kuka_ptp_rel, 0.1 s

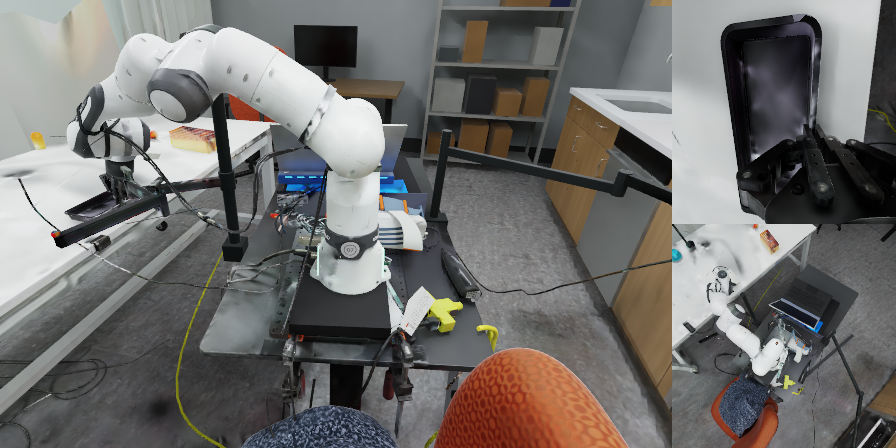R joints -90 59 -31 -80 47 144 -126, 719 -325 27, 28 -8 -96, -93 24 -29, 8. Camera 2 737 563, 4 -87 -48, -100 -5 1

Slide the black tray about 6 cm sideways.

PTP_REL {A1 0.21, A2 -0.52, A3 0.04, A4 -1.00, A5 0.17, A6 0.50, A7 -0.39}
GRIP(0.0)
